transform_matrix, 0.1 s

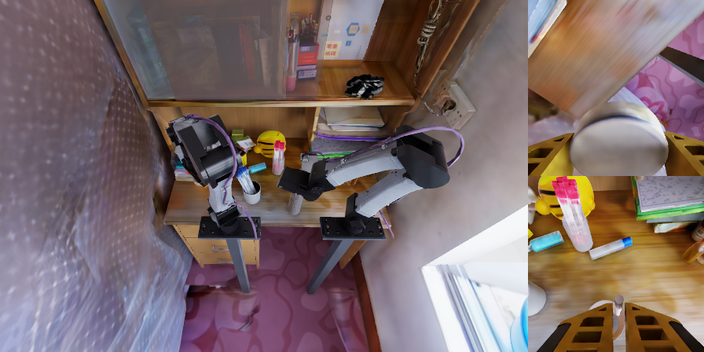R 173 -57 243, 77 -6 -64, -6 -100 2, 4. L 169 327 241, -2 0 -100, -72 -69 1, 56. Camera -364 90 965, 60 0 -80, 1 -100 0
right matrix: 0.639 -0.062 0.767 0.173 -0.026 -0.998 -0.060 -0.057 0.769 0.018 -0.639 0.243; gripper: 0.004
left matrix: 0.692 -0.722 -0.019 0.169 -0.722 -0.692 -0.002 0.327 -0.012 0.015 -1.000 0.241; gripper: 0.056

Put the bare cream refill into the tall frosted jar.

right matrix: 0.630 -0.067 0.773 0.174 -0.044 -0.998 -0.051 -0.052 0.775 -0.002 -0.632 0.233; gripper: 0.000
left matrix: 0.692 -0.721 -0.018 0.169 -0.721 -0.693 -0.002 0.327 -0.011 0.015 -1.000 0.241; gripper: 0.049
